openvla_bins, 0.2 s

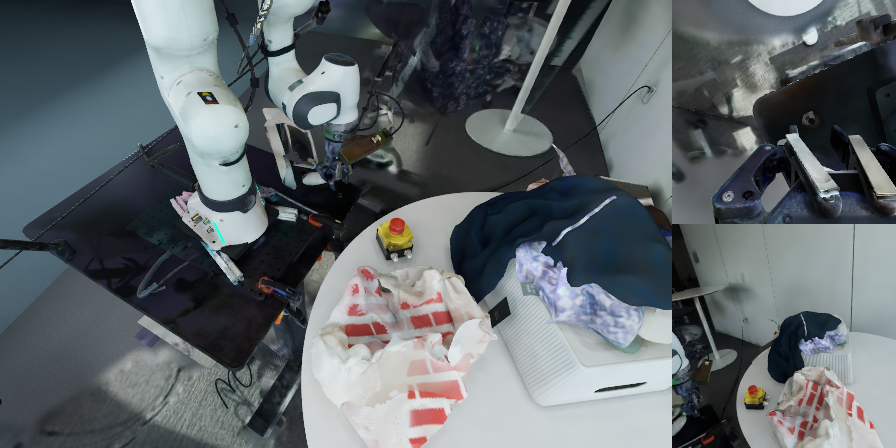R 9 -119 960, 0 66 76, -78 47 -41, 42. Camera 696, 0 -66 -75

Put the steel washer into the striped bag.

128 131 131 128 128 128 120
